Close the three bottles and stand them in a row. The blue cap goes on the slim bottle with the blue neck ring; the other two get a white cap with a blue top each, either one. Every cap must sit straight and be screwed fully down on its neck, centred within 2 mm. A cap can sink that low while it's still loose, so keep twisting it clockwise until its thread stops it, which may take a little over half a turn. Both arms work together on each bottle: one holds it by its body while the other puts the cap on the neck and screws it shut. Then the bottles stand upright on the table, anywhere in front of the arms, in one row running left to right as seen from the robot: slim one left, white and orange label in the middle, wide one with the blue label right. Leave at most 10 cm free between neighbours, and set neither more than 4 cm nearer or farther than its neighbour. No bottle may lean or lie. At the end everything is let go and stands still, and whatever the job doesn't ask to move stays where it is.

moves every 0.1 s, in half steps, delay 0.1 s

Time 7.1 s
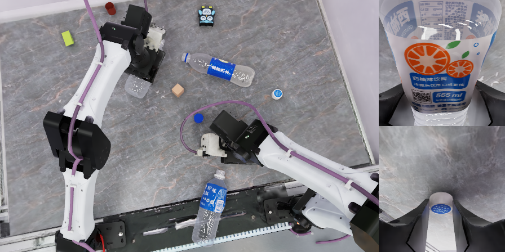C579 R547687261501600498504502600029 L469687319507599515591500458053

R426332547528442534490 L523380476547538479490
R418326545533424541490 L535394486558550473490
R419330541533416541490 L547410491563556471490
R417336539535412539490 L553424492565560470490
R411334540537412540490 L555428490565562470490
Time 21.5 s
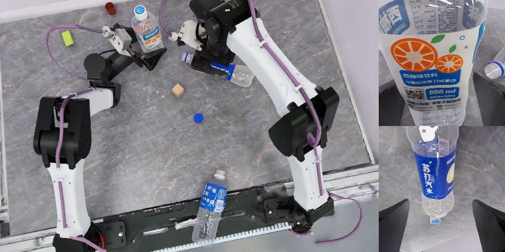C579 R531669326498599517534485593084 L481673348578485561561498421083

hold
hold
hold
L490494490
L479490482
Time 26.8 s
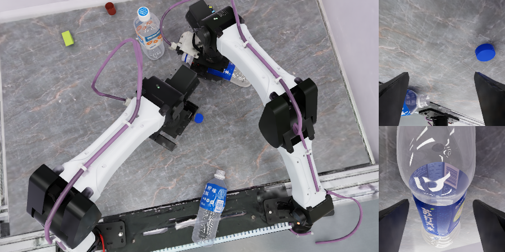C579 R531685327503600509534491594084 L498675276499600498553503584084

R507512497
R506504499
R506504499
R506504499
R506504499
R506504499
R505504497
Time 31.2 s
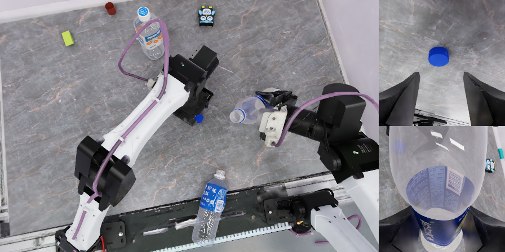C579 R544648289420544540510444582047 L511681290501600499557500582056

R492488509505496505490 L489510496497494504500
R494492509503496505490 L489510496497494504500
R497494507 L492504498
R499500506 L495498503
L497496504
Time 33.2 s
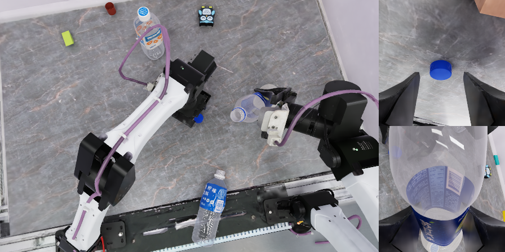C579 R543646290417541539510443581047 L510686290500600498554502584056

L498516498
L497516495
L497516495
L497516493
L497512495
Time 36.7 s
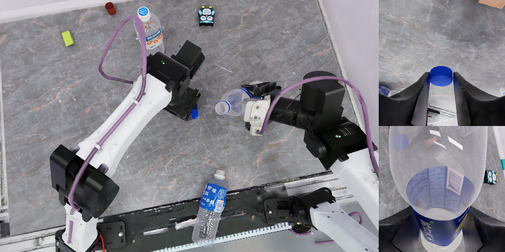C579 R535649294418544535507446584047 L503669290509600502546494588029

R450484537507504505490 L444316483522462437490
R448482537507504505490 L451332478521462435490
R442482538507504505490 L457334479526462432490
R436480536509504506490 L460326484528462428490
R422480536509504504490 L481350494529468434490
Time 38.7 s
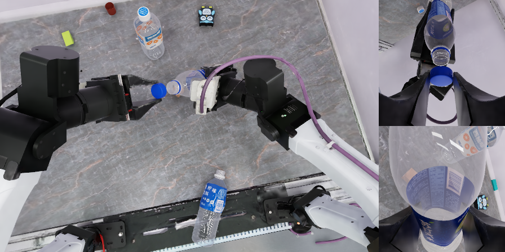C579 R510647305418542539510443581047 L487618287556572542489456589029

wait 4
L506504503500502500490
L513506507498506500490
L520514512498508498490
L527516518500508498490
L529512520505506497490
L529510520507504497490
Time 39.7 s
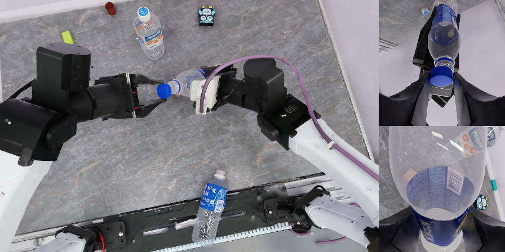C579 R510647305418542539510443581047 L490622289557573538491459591029

L525512519507502497490
L519520518
L516518513
R496494501 L512512512
R496492501 L512508512509508504490
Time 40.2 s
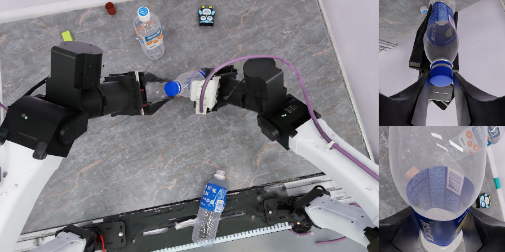C579 R511648305419543539510444582047 L493624290558572538493458590029

R494492501 L511508514518518512490
R494492501 L511506514526528515490
R494490501 L509504514531534520490
R492488498506498503490 L508502512534538523490
R490488498506498503490 L506504509534540523490
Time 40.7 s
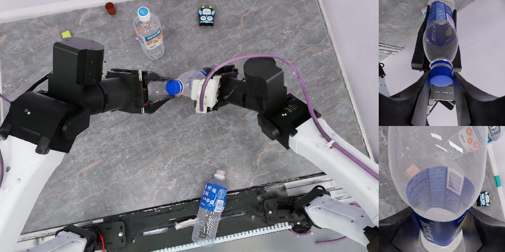C579 R512649305420544540510444582047 L494624291559571539503450587029

R491488496506498503490 L506504509534540523490
R491488496504498503490 L506504509532538523490
R491490496 L505502507532538523490
R491490496 L505502507530538522490
R493492497 L505502507530538522490
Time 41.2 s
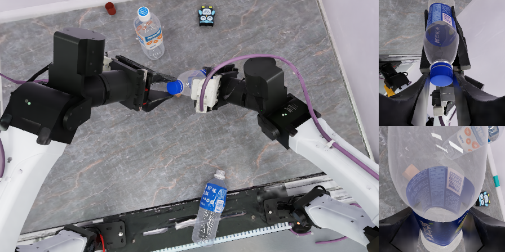C579 R511648306419544540510444582047 L494623292558571539527438573029

R494492497 L505502507530536522490
R496494497 L505502507531534520490
R498494498 L507502507529532520490
R500496500 L507502507522524514490
R502496500 L506504509516518511490
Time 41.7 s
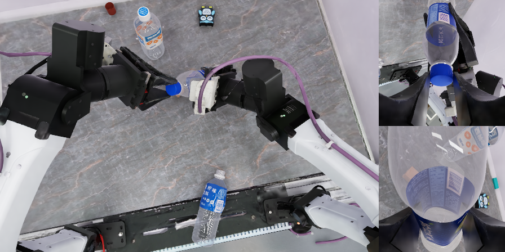C579 R510648305419543540510443582047 L494623292558571539546432557029

L507506507511512508490
L507506507507508505490
L507506507505506505490
L507506507505504505490
L507506507503504505490
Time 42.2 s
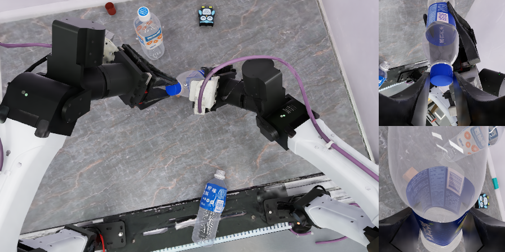C579 R510648305419543540510443582047 L495622292559571538550431552029

L507506507
L507504507
L505504507
L505504507
L505504507
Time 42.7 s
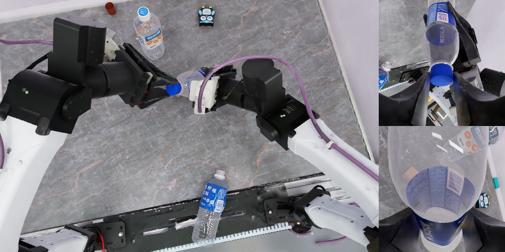C579 R510648305419543540510443582047 L495623292558572538552431551029

L505506507
L505504507
R498496500 L505504507
R498494500 L503502507
R498494500 L503502505
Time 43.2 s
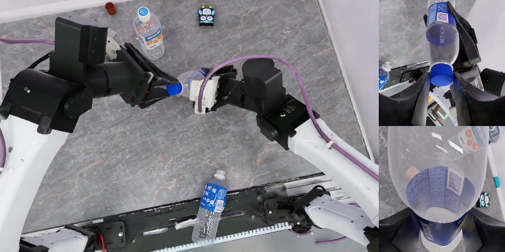C579 R511648305419544540510444582047 L495623292558572538552431551029

R498494500 L503502505
R498494500 L503502505
R496494499 L503502505
R496494499 L503502505
R496494499 L503502505
R496494499 L503502505
R496494499 L503502505
R496494499 L501502504
R498494500 L503500505507506503490
R498494500 L503500507515514509490
R498496500 L503498507526526515490
R496496499 L503500507533536521490
L505500507549554532490
L505498507561570542490
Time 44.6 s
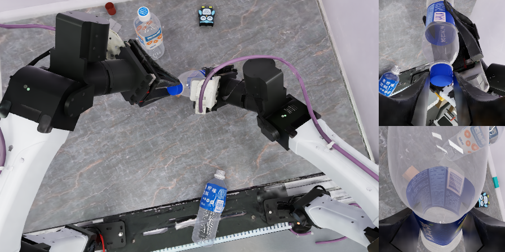C579 R511648305419543540510443582047 L496622292559571538562430536029

L507498505574586551490
L507500505583594555490
L507502503589600558490
L508504502590606560490
L508504500588606560490
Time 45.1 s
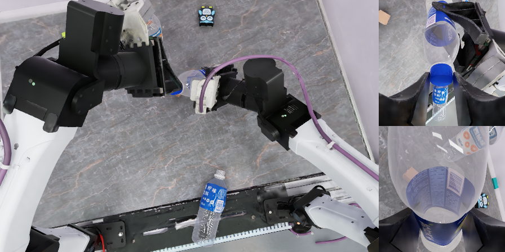C579 R511647305419542540510443582047 L497620292557572540582449474029

L506506499584604559490
R500504500 L504508499570588548490
R498504498 L504508499557572540490
L500506500539550528490
L498506502525532517490
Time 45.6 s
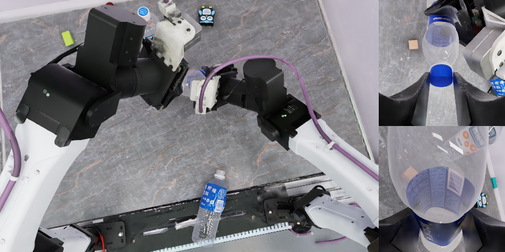C579 R511647305419543540510443581047 L499620290556572540565491425029

L498506502516522511490
L498506502513516507490
L498506502511514506490
R498504498 L498506502509512506490
L498506502509512504490
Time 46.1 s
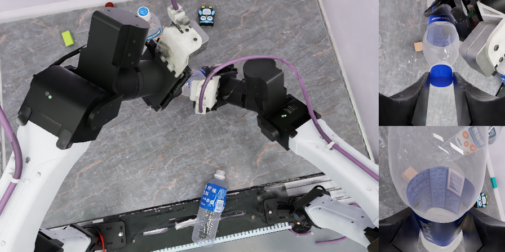C579 R511647305419543541510443581047 L499621290556573540560497420029

L498506502509510504490
L500506502507510503490
L500506502507510503490
L500506502507510503490
L500504502507510503490
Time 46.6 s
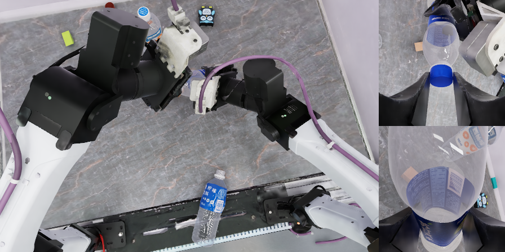C579 R511647305419543540510443581047 L499621290556572540559498419029

L500504502507510503490
L500504502507510503518
L500504502507510503518
L500506502507510503517
R522518512497508493490 L494502501
R533530519496514491490 L494498501
R533528519496514491490 L494494499
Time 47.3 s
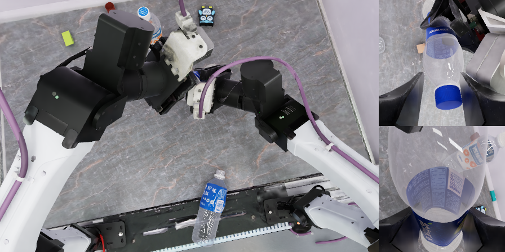C579 R506644303414538535507442581047 L500622291556573539555502416045

R529528516496512491490 L493492497
R528530514496512491490 L486482489
R528534514498510491490 L477470483
R529540516496510491490 L463452470
R529546516495508493490 L447432457498496498500
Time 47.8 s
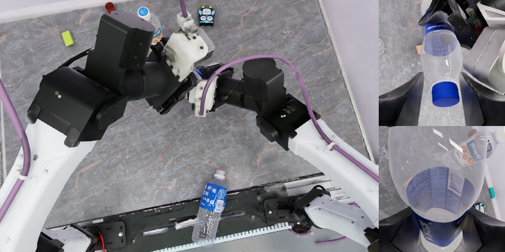C579 R508644304415538537509442581047 L499623291557573538554502416045

R497550528490516500490 L451438417491490502500
R462556539482522507490 L462446383487484506500
R411558548474532517490 L477484345480476510500
R377550556469540524490 L483522324470468517500
R350524558473548533490 L487554324466460520500
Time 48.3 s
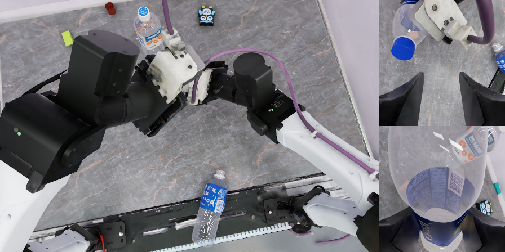C579 R502650310417538541518448584047 L495617275553576537556500417045

R345506563476556540490 L489564339465454522500
R354506567479560543490 L491570349470448521500
R362516569479564543490 L492568354471446521500
R375526577482564541490 L491566356474446519500
R382530585482564541490 L491564360476444518500
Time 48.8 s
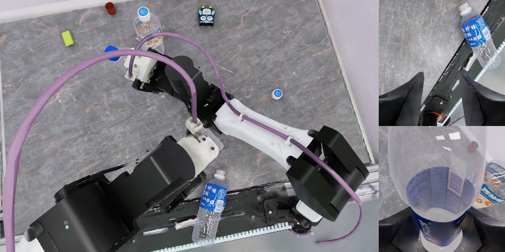C579 R470652318421525556547466582047 L499631241538588526567493426045

R394530595488562542490 L493568366478444518500
R402532603490562543490 L496570373480444519500
R423538601494560542490 L507574383480444520500
R439544592497558538490 L515580393479444524500
R467560567495548527490 L528590410476448528500
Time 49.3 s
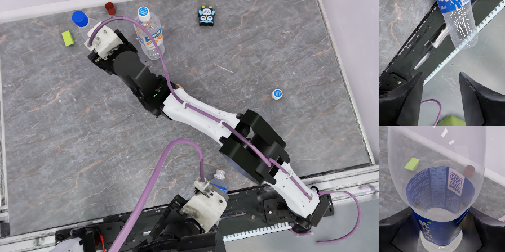C579 R446653336436507577576487564047 L502645213525595518580490441045

R485568546494538519490 L533596423475450532500
R501576525492528509490 L539586438476456528500
R506574513493520503490 L541574447477462524500
R505566505494516499490 L539556459480470519500
R504558501496512499490 L537540466481474513500
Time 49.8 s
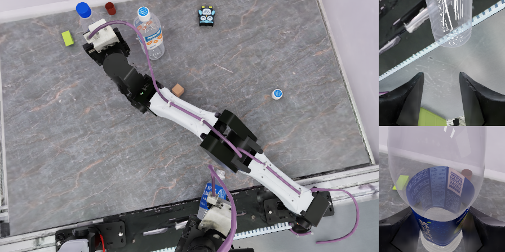C579 R442660344449500586586498551047 L509664199503600507591500459045

R502548498496510497490 L531518476486480508500
R503542496496508497490 L526504483491484504500
R501540494496508497490 L514494489495488503500
R501540494496506497490 L507490493497490504500
R501540494497506495490 L503490496499492504500
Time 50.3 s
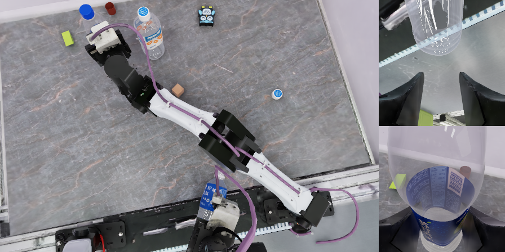C579 R443661344451500587587499549047 L514669196499600499594500466045

R501542494497506495490 L500490498501492504500
R501544494495506495490 L500490500501492504500
R501542494495506495490 L500490500501492504500
R501536496497504495490 L498492500501494504500
R502518498 L492496498501496506500
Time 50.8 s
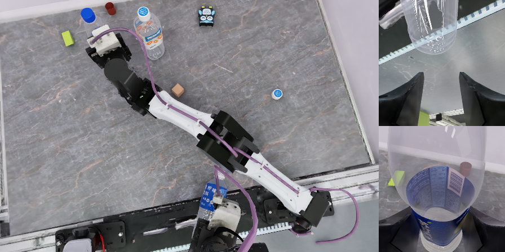C579 R443665343452501588588499548047 L516668196501600499595499469045

R504508503 L488500500501498506500
R502508502 L490500500
R502508502 L494500501
R502506500
R502506500
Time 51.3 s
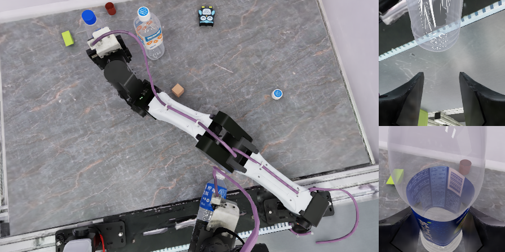C579 R443666343453501588588499547047 L514668195498600499595501470045

R502506500
R502506500
R500506500
R500506500
R500506500
R500506500
R500506500498500498539 L502500502502502500540
R500506500498500498539 L502500502502502500540
R500506500498500498536 L502500502500500500529
hold
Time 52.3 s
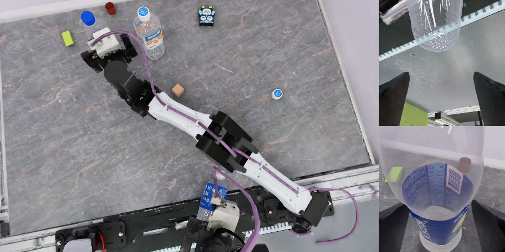C579 R443667343454502589588498547083 L514668195498600499595501470084

R500486502
R500480502
R498480502
R501478494
R506478489
R514476472
R523470458
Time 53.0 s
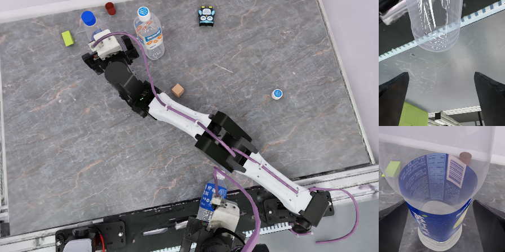C579 R444671343454505588588497547084 L514668195498600499595502470084

R526440442505500507500 L500498502
R523402435509500514500 L501498504
R535384434510498512500 L503494517
R551388435507496505500 L505490527
R595418443494488480500 L505488536
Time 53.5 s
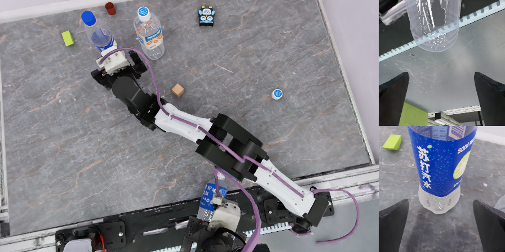C579 R450674332452511587587493549084 L515668196498600499595501470084

R628442450483482460500 L503490537
R656466455472474446500 L500492531
R674488463465470438500 L499492526
R687512469462468434500 L499492524
R693538462457464428500 L499492524
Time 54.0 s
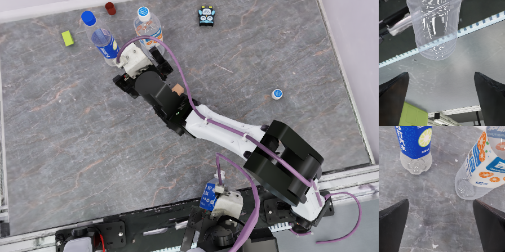C579 R473663323448532579578481559084 L517666202499600499596501471084

R692550454453460428500 L499494526
R692552446451456429500 L497494526
R695548440450454433500 L499494524
R696546434449454437500 L499494524
R697544428447452439500 L500494522
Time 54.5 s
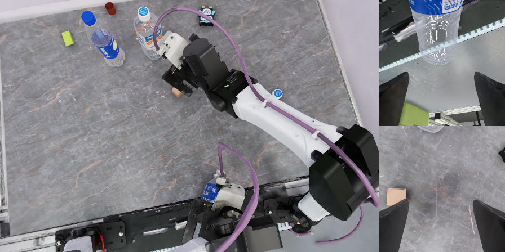C579 R508667322456568559557471577084 L518665207499600499596501470084

R694542426446452441500 L498494522
R691532429448452443500 L498494522
R688516437453454446500 L499492524
R684508442453454446500 L499494524
R685512440451454446500 L499494524
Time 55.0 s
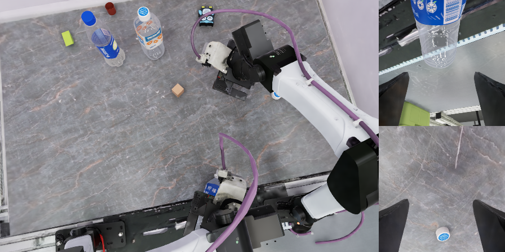C579 R544674316475592529531479593084 L518664211499600499595501470084

R666522441450456452500 L498506522
R653538438450458454500 L497516518
R607546443458468465500 L497528514
R566544454470476478500 L497536507
R534528464480484488500 L497534506
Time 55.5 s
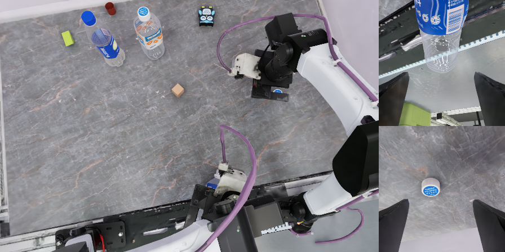C579 R569678312495600506510495599084 L518664214498600499595502470084

R523520468485490493500 L495528503
R517518465485494493500 L499518504
R515518464485496495500 L497514504
R515518464485498495500 L495514503
R515518464485498495500 L495512503
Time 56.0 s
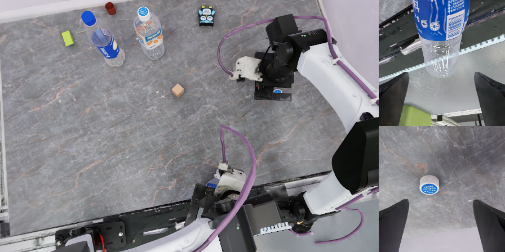C579 R570679312497600504504496600084 L519667214498600499595502470084

R514514470487498495500 L495510503
R510510478489500496500 L500504502
R509504485493500497500
R506504491
R505502495
